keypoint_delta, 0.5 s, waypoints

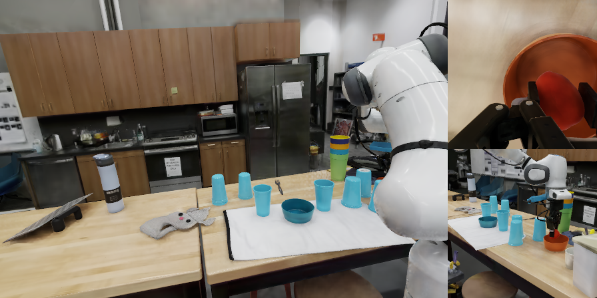R 713 420 885, 2 100 -2, -50 3 87, 40. Camera 494, -2 25 97, 100 9 0

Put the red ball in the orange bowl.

R506532507474501540514498470
